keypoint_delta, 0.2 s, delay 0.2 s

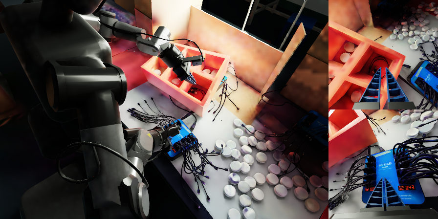R 29 830 472, 47 71 53, 49 29 -82, 4. L 152 696 719, 67 74 -11, -18 1 -98, 12. Camera 890, 0 79 61, 100 0 0

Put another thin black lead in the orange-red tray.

R498505496498501502502503494 L468489447448516455468516437
